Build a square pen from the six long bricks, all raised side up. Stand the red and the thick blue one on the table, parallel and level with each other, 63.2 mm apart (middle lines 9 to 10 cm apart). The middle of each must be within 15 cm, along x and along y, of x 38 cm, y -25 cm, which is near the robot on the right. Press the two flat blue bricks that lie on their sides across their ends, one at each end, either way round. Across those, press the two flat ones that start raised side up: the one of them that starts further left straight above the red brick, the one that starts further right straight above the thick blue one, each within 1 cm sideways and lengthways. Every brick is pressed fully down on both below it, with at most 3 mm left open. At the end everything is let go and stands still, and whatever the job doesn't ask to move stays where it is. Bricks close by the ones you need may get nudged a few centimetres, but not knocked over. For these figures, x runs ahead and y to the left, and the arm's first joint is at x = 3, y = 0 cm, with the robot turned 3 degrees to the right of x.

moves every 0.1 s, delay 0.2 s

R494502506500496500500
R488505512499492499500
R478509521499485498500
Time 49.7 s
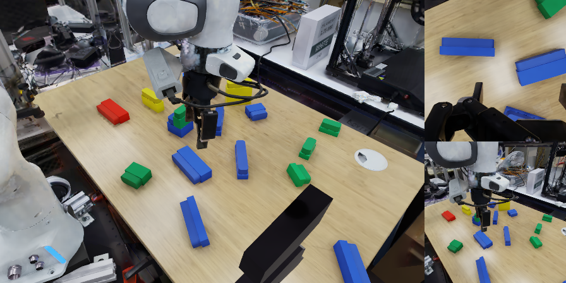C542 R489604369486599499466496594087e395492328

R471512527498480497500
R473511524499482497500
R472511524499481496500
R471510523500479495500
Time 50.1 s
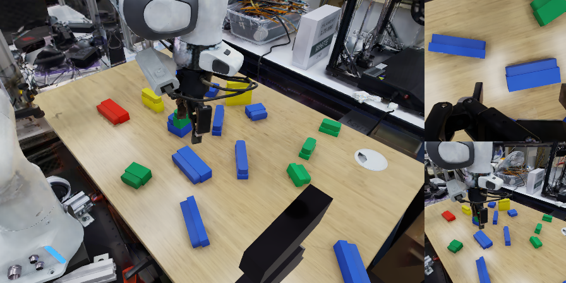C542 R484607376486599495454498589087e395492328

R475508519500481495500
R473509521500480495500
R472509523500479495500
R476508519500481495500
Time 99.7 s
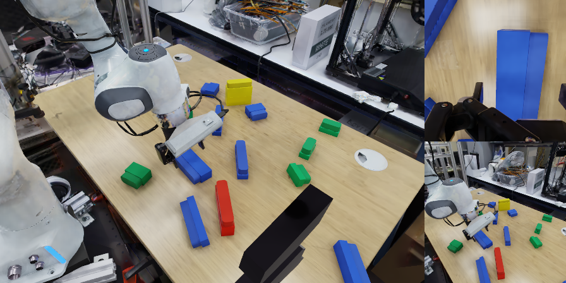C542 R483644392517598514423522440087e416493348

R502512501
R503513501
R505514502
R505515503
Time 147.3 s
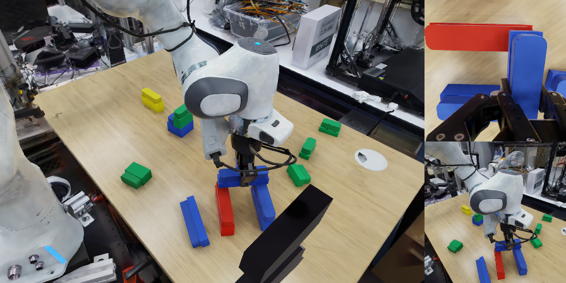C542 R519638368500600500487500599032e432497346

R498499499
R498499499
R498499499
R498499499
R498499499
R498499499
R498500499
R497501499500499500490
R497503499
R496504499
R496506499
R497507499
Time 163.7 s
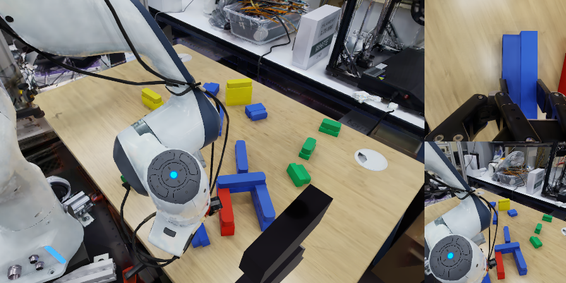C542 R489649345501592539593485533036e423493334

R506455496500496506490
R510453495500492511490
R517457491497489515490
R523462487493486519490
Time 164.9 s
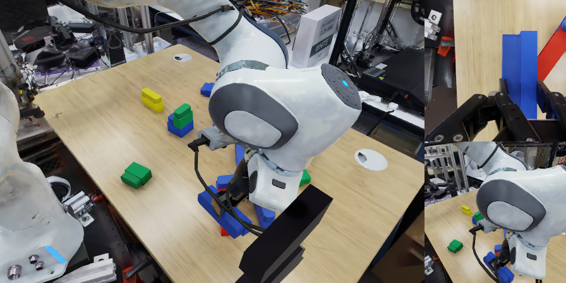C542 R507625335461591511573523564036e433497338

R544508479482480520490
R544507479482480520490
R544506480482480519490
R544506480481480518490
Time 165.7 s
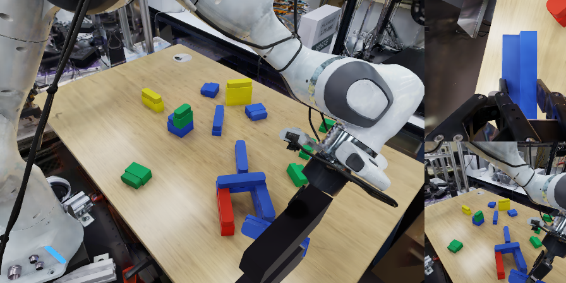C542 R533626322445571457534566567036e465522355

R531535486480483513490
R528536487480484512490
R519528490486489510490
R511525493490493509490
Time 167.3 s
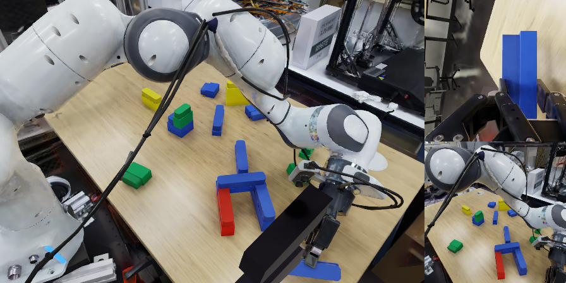C542 R548644316454548425510586550036e477550365

R494517498501502505490
R494516499501502504490
R494514499501502504490
R494514499501502504490
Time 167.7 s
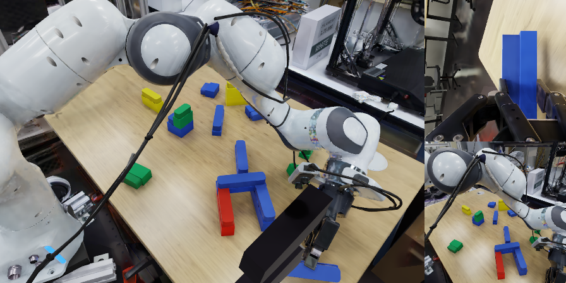C542 R548646316454548425509587549036e477551365

R494514499501502504490
R494514499501502504490
R494512499501502504490
R495509501501502504490
R496504502501502503490
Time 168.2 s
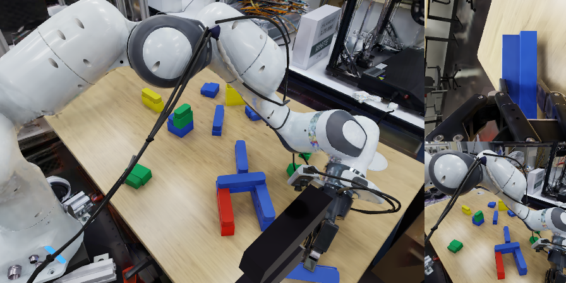C542 R548648315453547425509587549036e478553365

R498501503
R499501503
R499501502
R499501502
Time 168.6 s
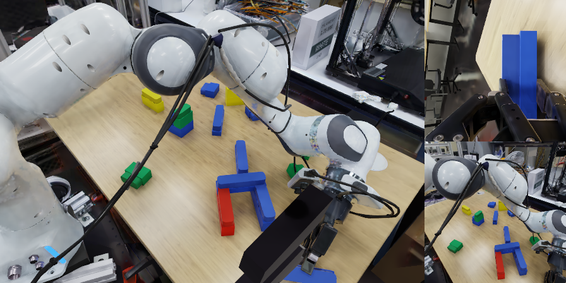C542 R547649315451546426507587549036e479555364

R499501501
hold
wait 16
R499501500500499500514
R499501500500499500510
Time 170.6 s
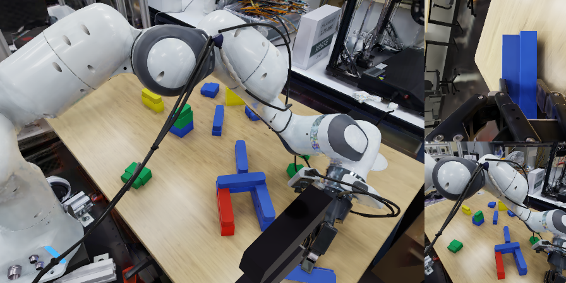C542 R547649315451546426507587549036e479555364

R499501500500499500510
hold
hold
hold
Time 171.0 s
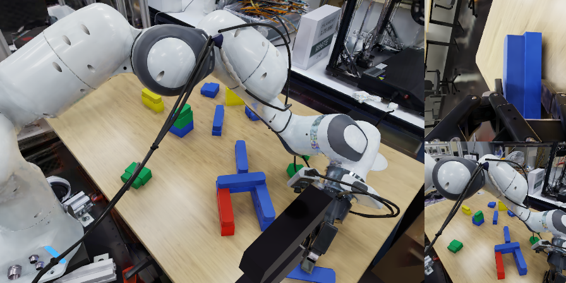C542 R547649315450546426506587549046e479555364

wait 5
R501500501
R502499502
R503497505
R505494507
R508491512
R511488515501500498500
R511486513507498496500
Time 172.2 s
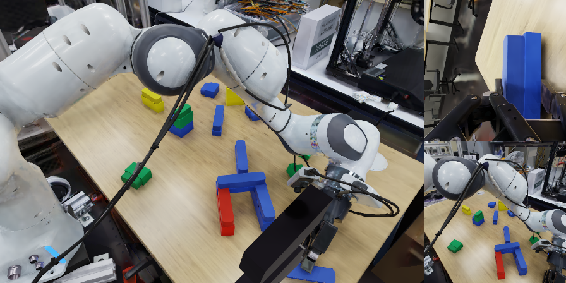C542 R547649316451546426506587550046e479555364

R510485509512497495500
R507483502518495492516
R501481496522495491515
R495479493525495490513
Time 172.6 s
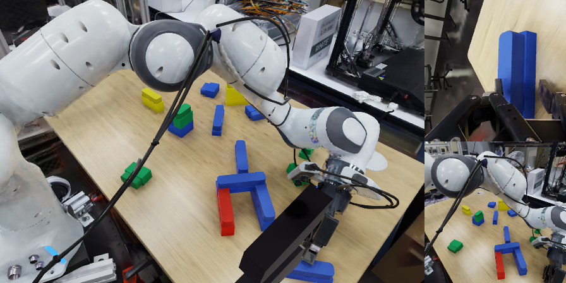C542 R550649321455552428507583556047e478551365

R491480492527495489500
R488479492527495489500
R486479493527495488500
R485480493526496488500
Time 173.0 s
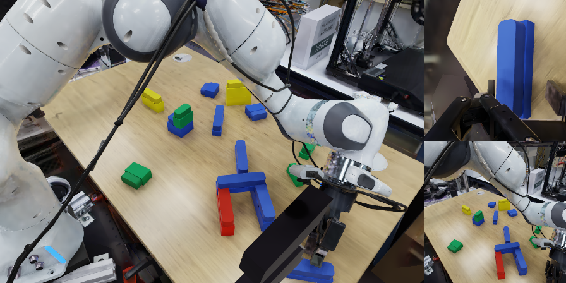C542 R552648320465572440510566574061e473536360

R486480494526496488500
R487481493526496488500
R488481493526496487500
R489481492525497486500
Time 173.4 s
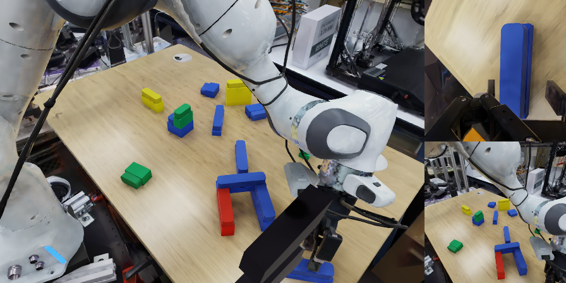C542 R550646319479591464514539591061e464519349

R490481491525498486500
R491484491522498487500
R493487491519498489500
R495492492512498492500
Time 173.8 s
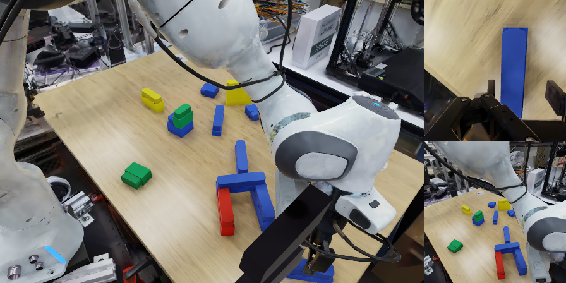C542 R548644319493599489516512598061e457511341

R497496494507499495500
R499497496503499497500
R501495496
R502493495
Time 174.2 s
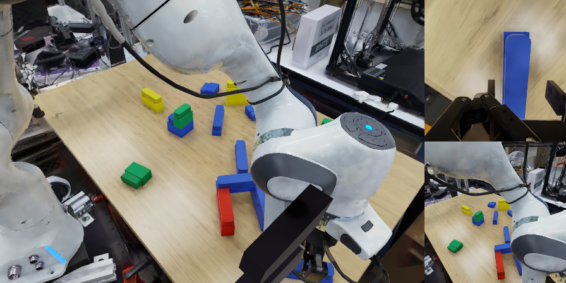C542 R546644318498600499516501599061e454508336

R503492493
R503491491
R502491491
R502492492
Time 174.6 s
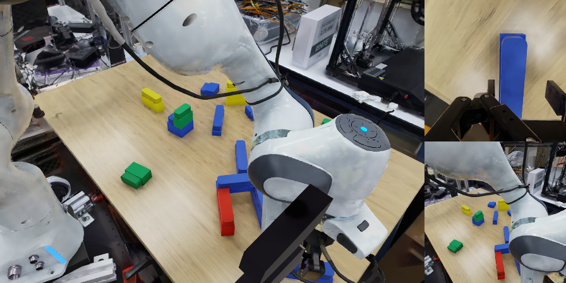C542 R546645319499600500516500599061e454508336

R501494495
R500496498
hold
R499501502
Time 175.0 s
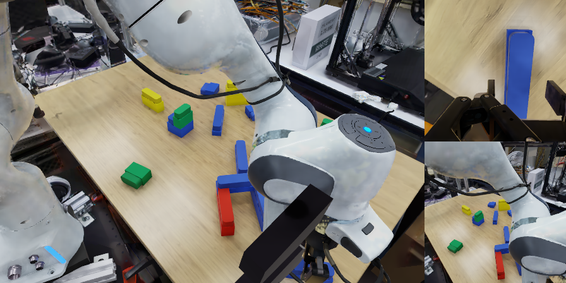C542 R547643317500600500515500599061e453507335

R498501501
R498501501
hold
hold
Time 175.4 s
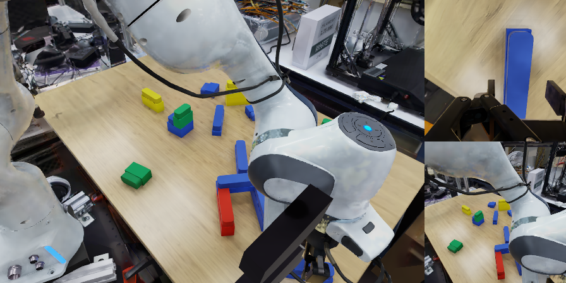C542 R547643317500600500515500599061e453507335

hold
R499505500
R499509499
R500516499
R501520499
R504522499
R506520499
R508518498
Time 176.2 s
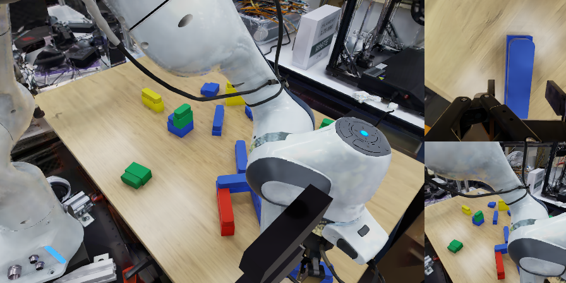C542 R545645317498600500515500599061e454508335

R509516498
R509515497
R510515497
R510513497
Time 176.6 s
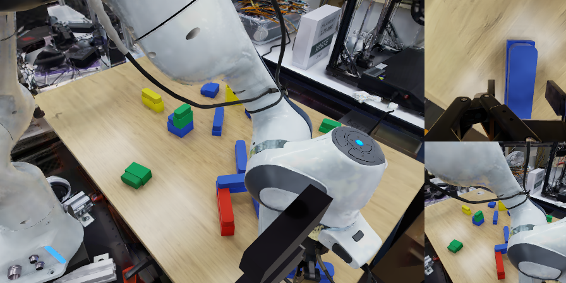C542 R544649317498600500515500599061e456509335

R510512497
R510511497
R510509497500500498484
R510508498500500498484
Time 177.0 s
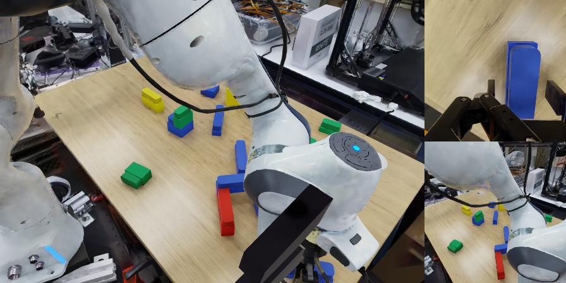C542 R544651317498600500515500599061e457510335

R511507498500500497487
R511506498
R511506497
R510506497
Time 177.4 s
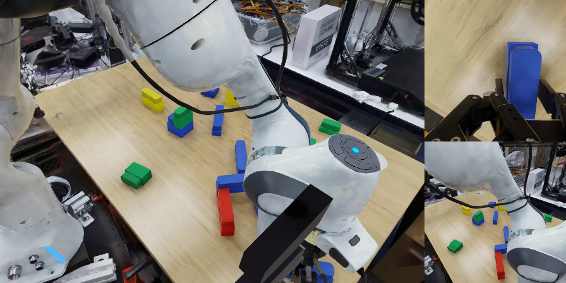C542 R544652318498600500515500599045e458511335

R509506497
R507504498
R505502499
R503500500
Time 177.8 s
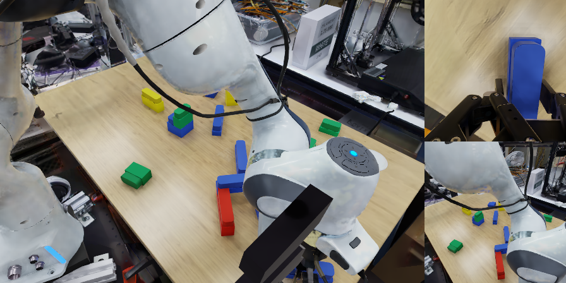C542 R546654317500600500515500599045e459511335

hold
R500499500500500500460
R499499500500500501460
R499499500500500501460
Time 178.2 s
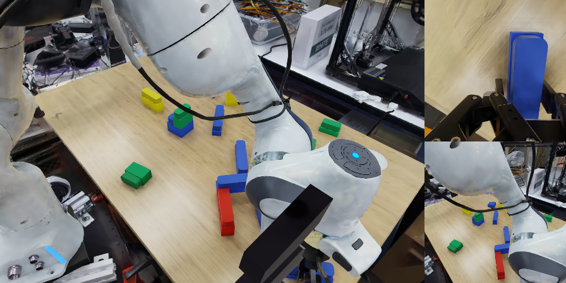C542 R547654317500600500515500599042e459512335

R499499500500500501468
R498500500500500501468
R498500500500500501468
hold
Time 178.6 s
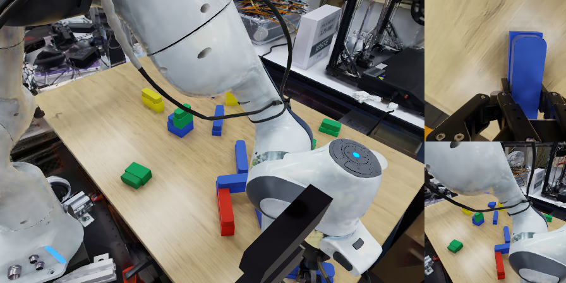C542 R547654317500600500515500599031e459512335

hold
hold
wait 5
R499495500
R499490500
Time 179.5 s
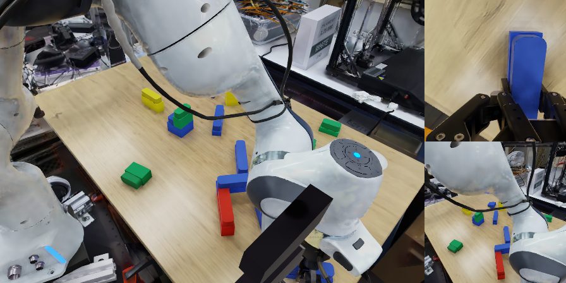C542 R547654317500600500515500599031e459512335

R496477503500498500490
R492464506499497499490
R482453517499493499490
R470447527499490499490
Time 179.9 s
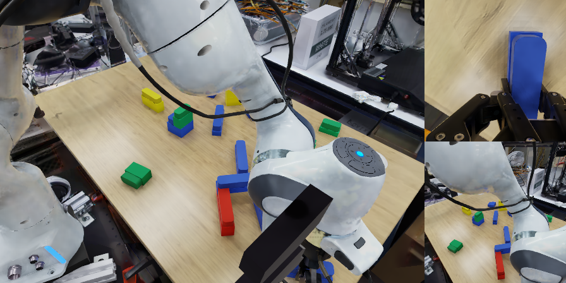C542 R547652317499600501515499599031e458511335

R460453534499489499490
R455462536499489499490
R454471534500489499490
R454478533500490499490
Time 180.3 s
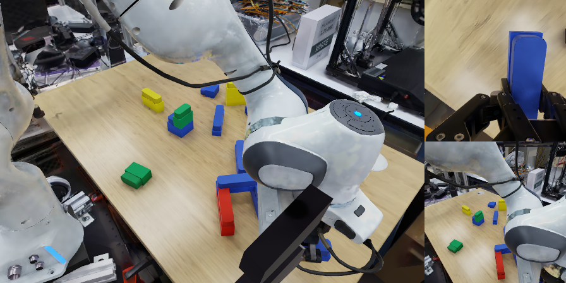C542 R542639326499600501505500600031e448504337

R455482533500490499490
R458484531499490498490
R468487522499493498490
R472493518499494498490
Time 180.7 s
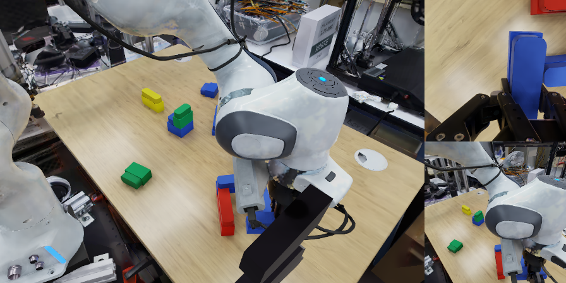C542 R532635334498600501497499600031e439499338

R477498515499495497490
R479502515499495497490
R482503514499496497490
R487502512500496496490
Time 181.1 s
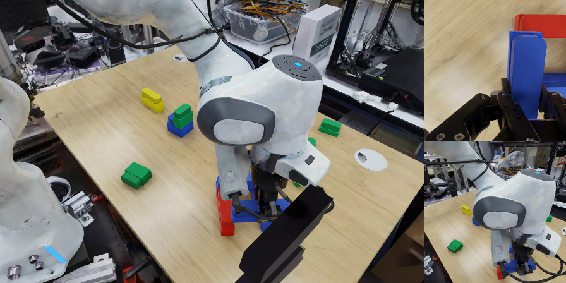C542 R525633340496600501490499600031e433496338

R492503508500498495490
R495504505500498495490
R497505504500499495490
R498505504500499495490
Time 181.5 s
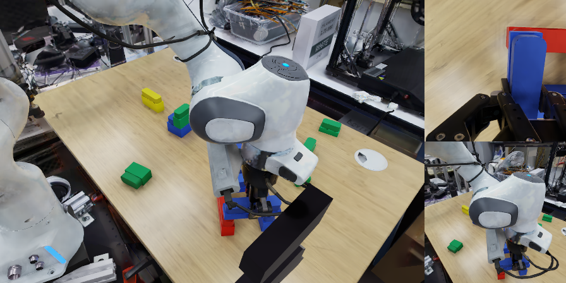C542 R521635343495600501487499599031e432496339

R499506504500499495490
R500507504500499495490
R501505504500499496490
R502504503500499496490
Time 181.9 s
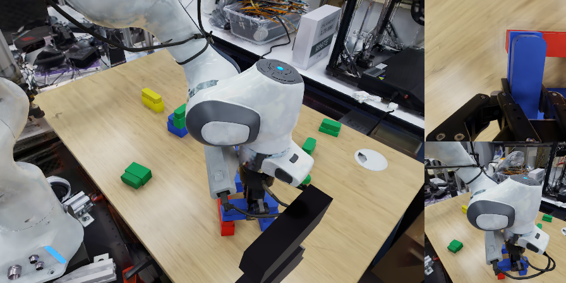C542 R520637343496600500487499599031e432496339

R502503503500499496490
R503502503500499496490
R503502503500499496490
R503502503500499496490
R502502503500499496490
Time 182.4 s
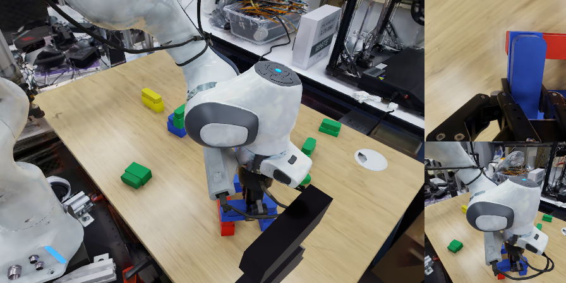C542 R520638343497600500487499599031e432496339

R500501502
hold
hold
R500498499
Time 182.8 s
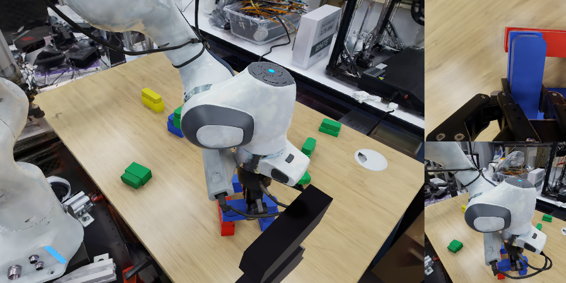C542 R520638344499600500486500599031e432496339

R500498499
R500498499
R500498499
R500498499
R500498499
R500498499
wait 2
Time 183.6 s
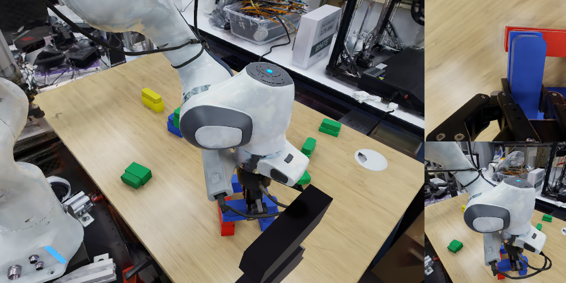C542 R521638344500600500486500599031e432496339

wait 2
R498501500
R499502500
R499504500
R500505500
R500506500
R501508500
R502509500
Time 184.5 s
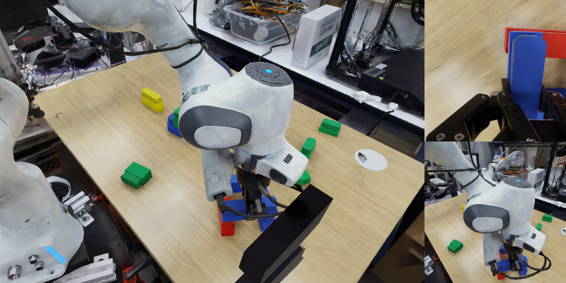C542 R520638344500600500486500599031e432496339

R503510500
R504510500
R505511500
R505510501
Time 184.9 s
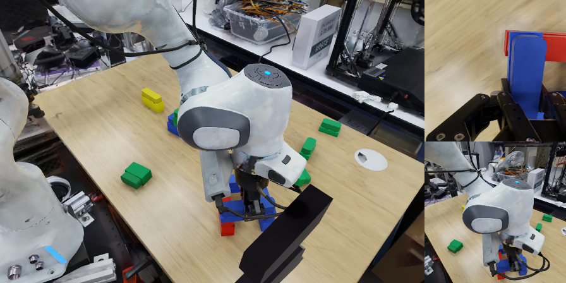C542 R519639344499600500486500599031e432496339

R505508501
R505507501
R505507501
R505507501
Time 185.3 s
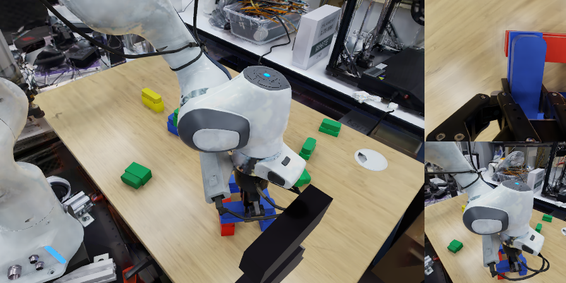C542 R519640344500600500486500599031e432496339

R504507501
R503505501
R502504501
R501503501
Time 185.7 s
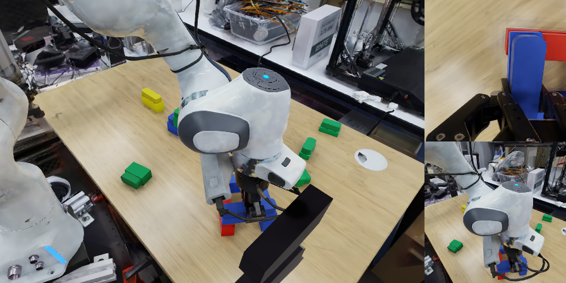C542 R520641344501600500486500599031e433497340

R502500501
R503497501
R503496501
R502497501
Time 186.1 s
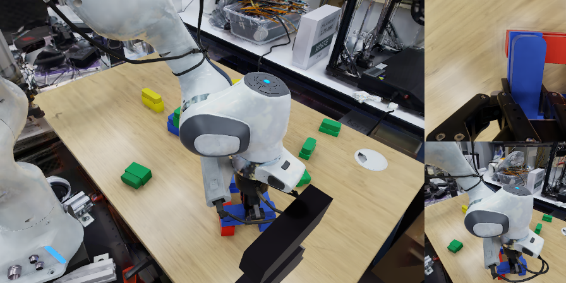C542 R520643344500600500486500599031e435497340

R500498501
R499498500
R498499500
R498499500
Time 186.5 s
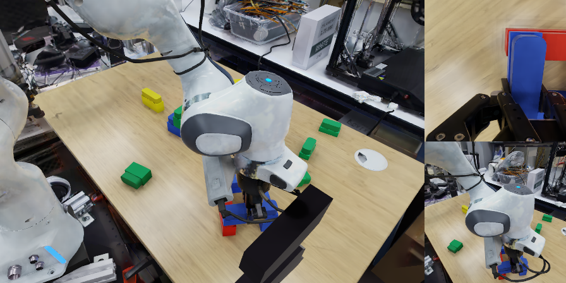C542 R521642344500600500486500599031e435497340

R498499500
R498500500
R498502500
R498505500
R498508500
R498509500
R499510500
R500510500
R500508500
R500508500
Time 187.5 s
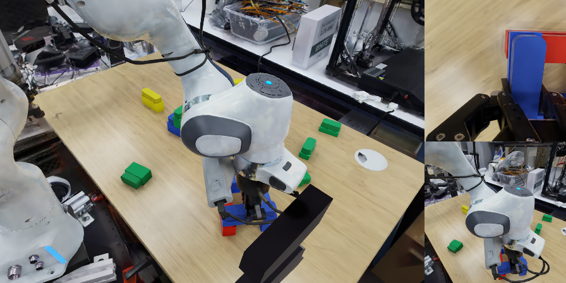C542 R520643344500600501486499599031e436498340

R501508500
R501508500
R501508500
R501507500
R500505500
R500503500
R500503500
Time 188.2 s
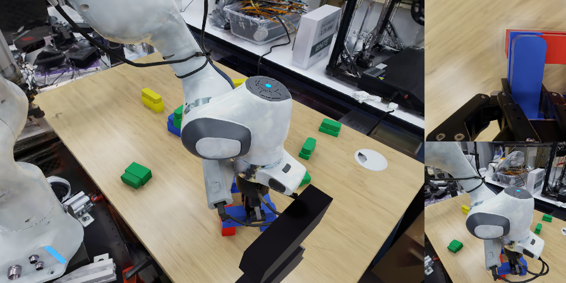C542 R520644344500600500486500599032e437498340

R500503500
R500503500
R500503500
R500503500
R500503500
R500503500
R500503500
R500503500
R500502500
R499501500
R499501500500500500519
R499501500500500500519
R499501500500500500519
R499500500500500500513
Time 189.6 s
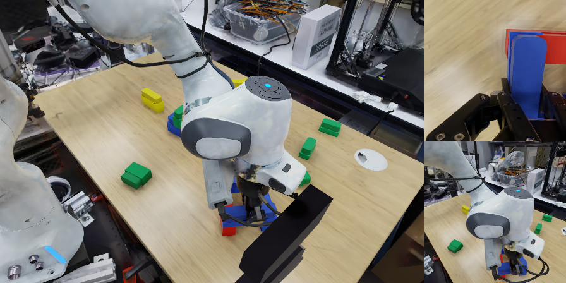C542 R521644344500600500486500599035e437498340

R500496500
R501493500
R501493500
R501493500
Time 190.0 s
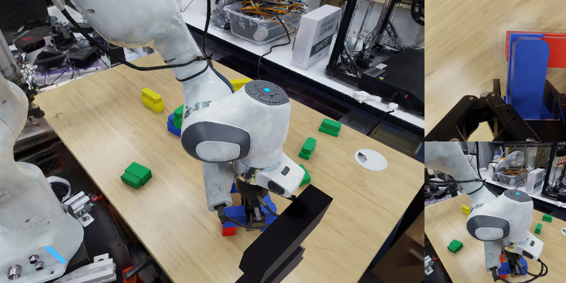C542 R520646344500600500486500599051e438499341

R500493500
R499495500
R498497499
R497499499
R496492499
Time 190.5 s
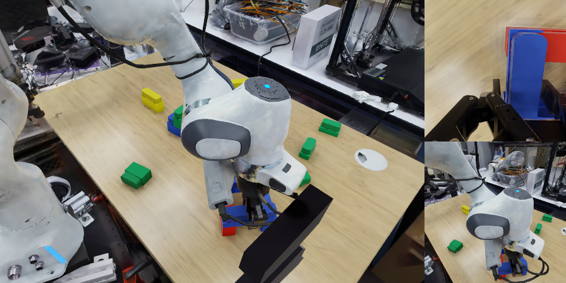C542 R522644344501600500486500599051e437498340

R496484499
R496466499
R497452498
R498450504499495501500
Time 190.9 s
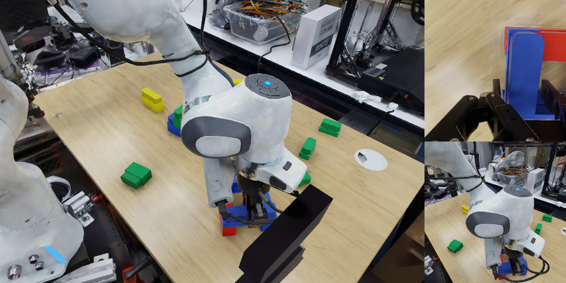C542 R521643345501600501486499599051e435497340

R499454509498490501500
R498469519498483501511
R499482528498477501511
R499494533498474501508
